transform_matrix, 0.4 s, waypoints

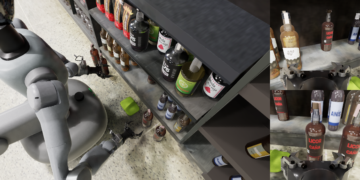R 332 -368 142, 90 11 -42, 12 -99 0, 96. L 402 74 257, 85 -31 -42, -34 -94 0, 96. Camera 86 -652 1302, 30 40 -87, 80 -60 0
right matrix: 0.417 0.117 0.901 0.332 0.049 -0.993 0.106 -0.368 0.907 0.000 -0.420 0.142; gripper: 0.096
left matrix: 0.394 -0.337 0.855 0.402 -0.139 -0.941 -0.307 0.074 0.909 0.002 -0.418 0.257; gripper: 0.096

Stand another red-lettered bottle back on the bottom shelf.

right gripper: 0.097
left matrix: 0.395 -0.363 0.844 0.345 -0.156 -0.932 -0.327 0.208 0.905 -0.003 -0.424 0.205; gripper: 0.097
